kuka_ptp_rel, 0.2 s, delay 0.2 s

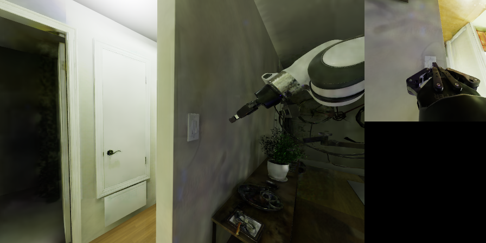R joints 20 -35 -24 -147 7 166 -25, 35 549 596, -17 78 -61, -98 -21 1, 1. Camera -464 345 612, 71 70 -5, 70 -71 2

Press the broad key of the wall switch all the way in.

PTP_REL {A1 3.21, A2 1.80, A3 -1.88, A4 1.46, A5 1.25, A6 1.81, A7 -1.08}
GRIP(0.4)
